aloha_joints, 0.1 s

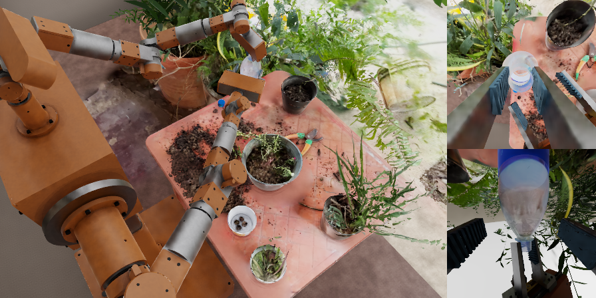R joints 158 -121 -149 -11 -5 4 -126, 690 237 243, 77 60 -24, -60 80 4, 88. L joints -144 -96 121 -60 -6 95 -30, 721 266 285, 34 11 -93, 3 -99 -11, 26. Camera 67 -482 1189, 30 43 -85, 82 -57 0
[-2.506, -1.682, 2.119, -1.046, -0.109, 1.658, -0.516, 0.30, 2.763, -2.109, -2.609, -0.186, -0.089, 0.067, -2.197, 1.00]

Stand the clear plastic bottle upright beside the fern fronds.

[-2.532, -1.680, 2.103, -0.998, -0.131, 1.642, -0.498, 0.23, 2.763, -2.109, -2.609, -0.186, -0.089, 0.067, -2.197, 1.00]
